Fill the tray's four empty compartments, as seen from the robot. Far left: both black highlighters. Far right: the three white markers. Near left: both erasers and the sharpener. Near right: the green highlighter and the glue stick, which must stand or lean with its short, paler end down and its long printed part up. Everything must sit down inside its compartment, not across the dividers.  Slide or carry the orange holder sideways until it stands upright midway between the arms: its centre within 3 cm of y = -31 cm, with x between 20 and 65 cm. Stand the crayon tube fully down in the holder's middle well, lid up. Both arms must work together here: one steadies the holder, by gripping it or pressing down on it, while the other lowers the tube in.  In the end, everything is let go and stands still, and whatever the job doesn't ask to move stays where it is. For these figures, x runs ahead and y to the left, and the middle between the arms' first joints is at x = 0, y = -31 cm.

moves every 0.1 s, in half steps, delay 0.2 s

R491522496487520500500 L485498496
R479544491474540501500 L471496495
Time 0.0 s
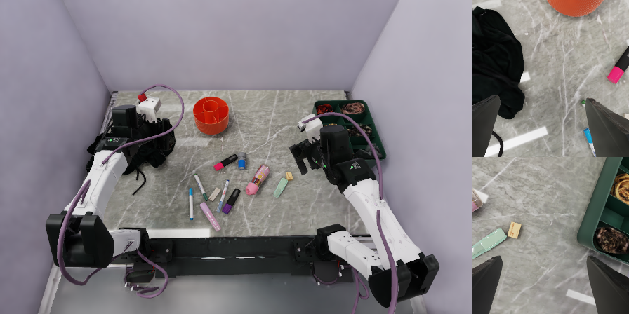C559 R560687368484567572586473544086 L438688383534560573593488466086

R470564487463560502500 L459492491
R472566487459572504500 L454490491
R480552490464582508500 L458484489503506500500
R483542489470586513500 L463480489504508501500
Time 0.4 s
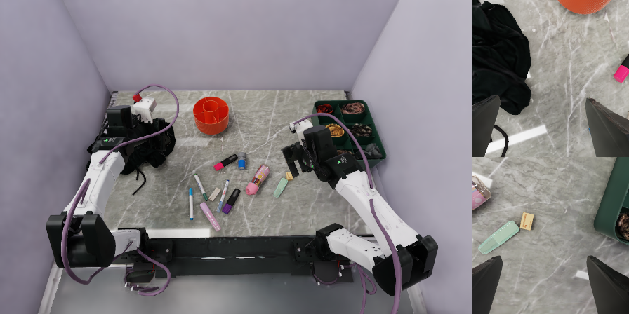C559 R554699366496581559591479535086 L432689382531561573595488470086

R477538490472586517500 L463474489506510499500
R472548487469586517500 L463470492507510500500
R472554484469582521500 L462464494507510500500
R469556484469580524500 L462462497510510500500
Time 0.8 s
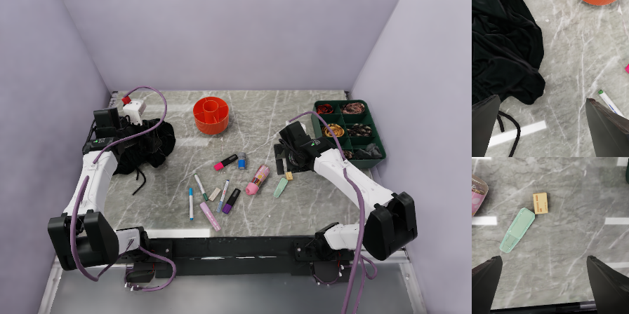C559 R552710366511591540599488501086 L424690380531562572595486471086

R471552485472572527500 L462464497510512500500
R474546491475568529500 L462470497507512500500
R480538497479558527500 L478474499506512499500
R484530498483548525500 L495474504506512499500
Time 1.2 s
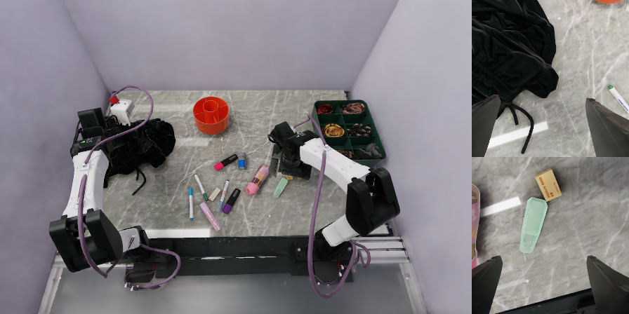C559 R550721363513597520595494469086 L417688379531561573595487471086

R486518499489532517500 L508476503506510499500
R488510499494520511500 L506476505507508500500
R491504496496510505500 L505476506507508500500
R495502494496506502500 L505476506507508500500
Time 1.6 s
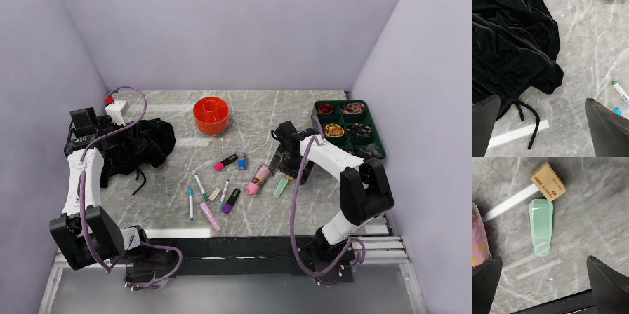C559 R549725364506599513588501452086 L415688378532562572594486469086

R498502493 L505478506507506500500
R500502493 L502488504
R500502493
R500502493
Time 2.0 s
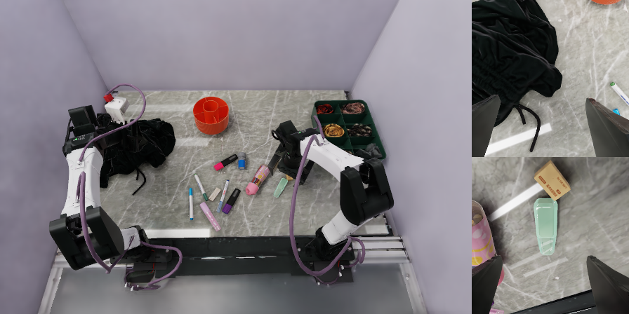C559 R549725364505599512587502450086 L416685379534559573593488466086

R501500496
hold
hold
hold
